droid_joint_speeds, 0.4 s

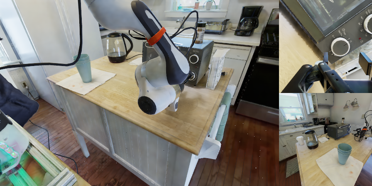R joints -21 48 -21 -109 145 112 -27, 656 -387 79, 99 -8 -14, 7 -59 81, 58. Camera 7 -549 404, 70 48 -53, 54 -84 -4

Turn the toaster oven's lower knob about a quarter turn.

[0.01, 0.06, 0.02, 0.13, 0.03, 0.08, 0.02, 0.34]
